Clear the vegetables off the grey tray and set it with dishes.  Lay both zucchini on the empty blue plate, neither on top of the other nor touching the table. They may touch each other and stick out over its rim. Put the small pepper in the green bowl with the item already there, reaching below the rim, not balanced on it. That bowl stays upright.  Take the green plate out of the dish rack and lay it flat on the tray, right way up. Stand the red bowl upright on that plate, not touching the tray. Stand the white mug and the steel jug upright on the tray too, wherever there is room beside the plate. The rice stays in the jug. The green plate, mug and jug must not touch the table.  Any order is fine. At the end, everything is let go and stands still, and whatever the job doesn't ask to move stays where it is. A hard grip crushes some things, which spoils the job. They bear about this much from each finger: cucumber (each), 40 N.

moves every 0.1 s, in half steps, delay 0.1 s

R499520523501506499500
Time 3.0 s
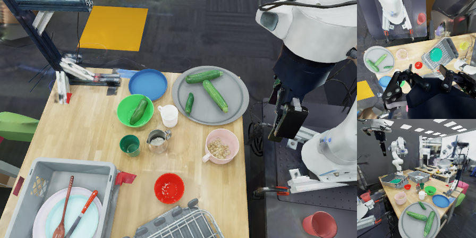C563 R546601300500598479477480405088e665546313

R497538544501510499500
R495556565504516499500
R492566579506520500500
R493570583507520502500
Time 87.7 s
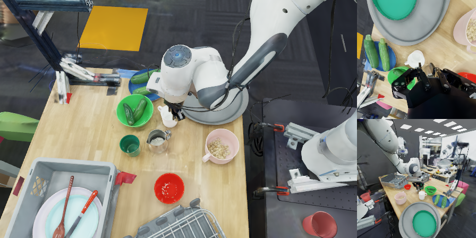C563 R494696356495600506543508410034e591561357

R499500496499500493500
R500498497499500493500
R500498497500500494500
R499498496
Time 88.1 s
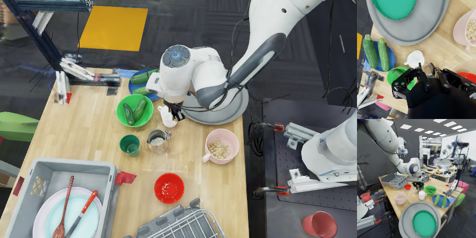C563 R494697356497600506544507410034e591561357

hold
hold
hold
hold
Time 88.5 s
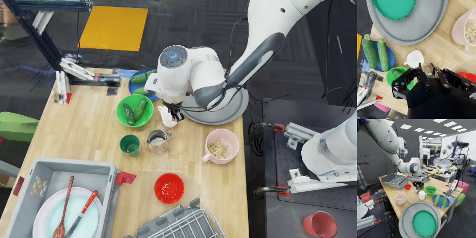C563 R494696355498600506544506410034e590562357

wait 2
R501526501
R501550504
R500568506
R494578508
R490568507
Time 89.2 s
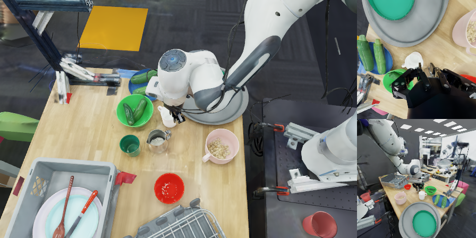C563 R496703355500600505545504411034e588565359

R487556507501504507500
R486540505501504507500
R486528508503504506500
R487516507504504507500
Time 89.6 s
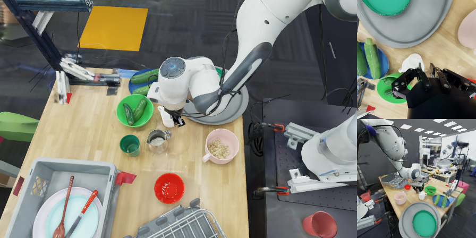C563 R496710355501600503544503410034e585569361

R489510505504502507500
R490506504504502507500
R490504504504502507500
R490504504504502507466
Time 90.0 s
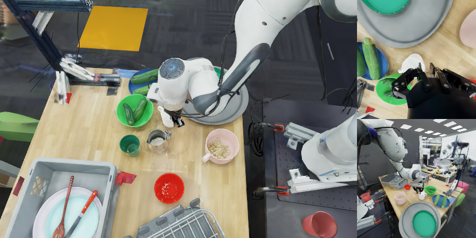C563 R495711356501600503544503410034e584570361

R490504504504502507466
R494506503504502504470
R499504501503502503480
R500502500501502501490
